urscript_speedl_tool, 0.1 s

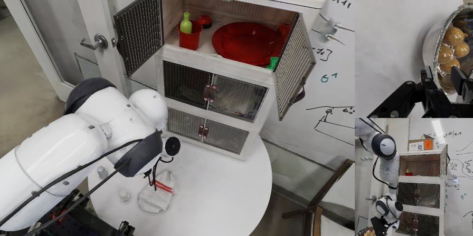R -181 986 582, -48 76 44, -56 -65 51, 31. Camera 1100, 0 80 60, 100 0 0

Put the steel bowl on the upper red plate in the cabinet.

speedl(in_tool([0.001, 0.000, 0.109, 0.00, 0.00, 0.00]), a=5)
rq_move(162)
